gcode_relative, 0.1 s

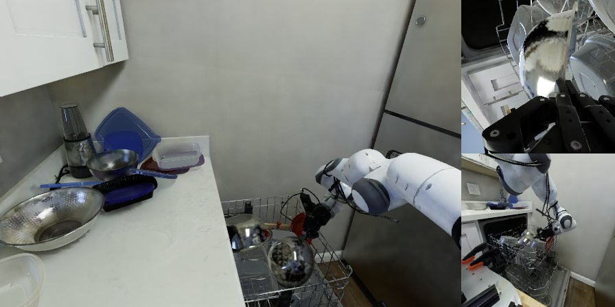R 547 21 -204, -40 85 -36, -4 -41 -91, 5. Camera -93 526 531, 87 -26 -42, -28 -96 1

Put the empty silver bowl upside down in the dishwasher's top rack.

G91 G1 X0.2 Y0.4 Z0.4 A-0.2 B-0.1 C0.0 S0.0
